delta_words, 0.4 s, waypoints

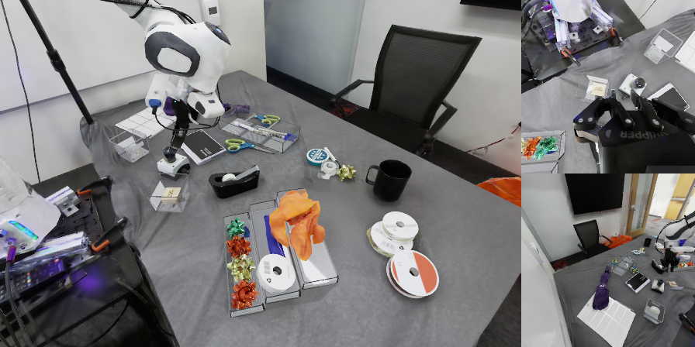R -279 443 636, -51 86 -2, -9 -4 99, 40. Camera 603, -3 67 75, 100 5 0

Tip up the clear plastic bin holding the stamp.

R right 8 down 45 near 35 tipnear 6 cw 12 tipleft 15 open 1
